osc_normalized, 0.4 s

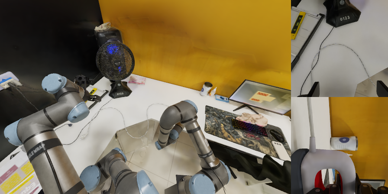R 585 -402 78, 79 -61 -2, 2 -1 100, 23. L 373 366 432, 50 2 -87, 1 -100 -1, 87. Camera -73 11 965, 69 3 -73, 6 -100 2

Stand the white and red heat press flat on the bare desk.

[0.000, -0.002, -0.007, -0.001, -0.008, 0.000, 0.15, 0.000, 0.000, 0.000, 0.000, 0.000, 0.000, -1.00]
